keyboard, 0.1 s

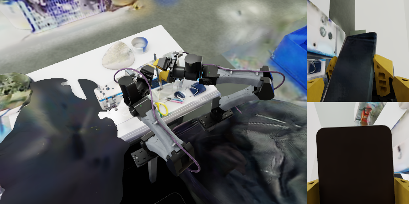R 22 775 659, -93 18 34, 23 97 12, 79. L -11 755 607, 44 16 89, 14 -98 11, 80. Camera 1100, 0 85 52, 100 0 0

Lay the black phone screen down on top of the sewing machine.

R> a2 f3 w4 i2 q1 l3 x15 L> a1 f5 w4 k3 e1 j2 x6
